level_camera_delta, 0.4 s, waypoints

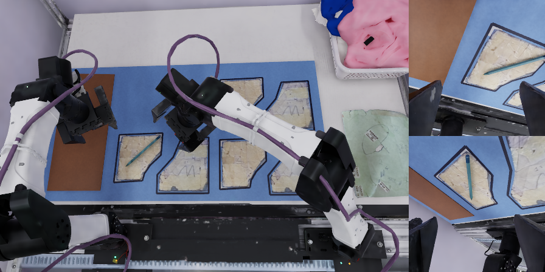R -138 719 268, -36 92 17, 64 38 -67, 88. L -338 719 274, -6 98 20, 91 -3 41, 88. Camera 849, -6 94 33, 100 7 0

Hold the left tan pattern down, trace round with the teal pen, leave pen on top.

R500503500500500499501 L500500500500500500501
